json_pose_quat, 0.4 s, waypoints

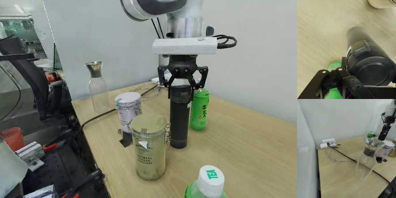R 484 -173 185, 0 0 -100, -50 87 0, 65. Camera 133 -426 380, 59 69 -42, 74 -67 -5
{"arm": {"position": [0.484, -0.173, 0.185], "rotation": [0.000, 0.258, -0.966, -0.001], "gripper": 0.065}}

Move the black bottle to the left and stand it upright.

{"arm": {"position": [0.483, -0.168, 0.209], "rotation": [0.001, 0.257, -0.966, 0.000], "gripper": 0.025}}
